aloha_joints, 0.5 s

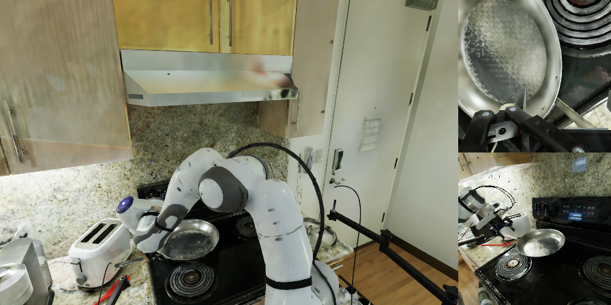R joints 27 23 7 -113 -43 133 18, 566 278 188, 32 -33 -89, -62 63 -46, 88. Camera -326 309 903, 89 -34 -31, -36 -93 0
[0.475, 0.403, 0.122, -1.967, -0.746, 2.313, 0.321, 0.99]

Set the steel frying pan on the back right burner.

[0.492, 0.476, 0.089, -1.953, -0.833, 2.350, 0.401, 0.61]
